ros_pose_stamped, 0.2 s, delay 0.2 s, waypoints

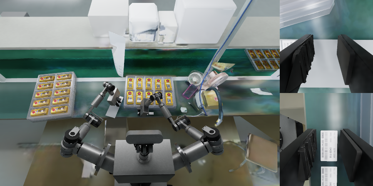R 411 7 23, 0 34 -94, 100 -4 -1, 30. L 495 206 46, -8 -24 -97, -96 29 1, 30. Camera -180 31 1315, 53 -2 -85, -2 -100 1
right_pose: {position: {x: 0.4112, y: 0.0070, z: 0.0235}, orientation: {x: -0.712, y: -0.680, z: -0.121, w: 0.125}}
right_gripper: {position: 0.0297}
left_pose: {position: {x: 0.4952, y: 0.2065, z: 0.0464}, orientation: {x: 0.589, y: -0.797, z: 0.074, w: 0.106}}
left_gripper: {position: 0.0302}

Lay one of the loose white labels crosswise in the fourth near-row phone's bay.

right_pose: {position: {x: 0.4110, y: 0.0061, z: 0.0227}, orientation: {x: -0.712, y: -0.679, z: -0.125, w: 0.125}}
right_gripper: {position: 0.0293}
left_pose: {position: {x: 0.4952, y: 0.2066, z: 0.0455}, orientation: {x: 0.586, y: -0.801, z: 0.074, w: 0.102}}
left_gripper: {position: 0.0292}
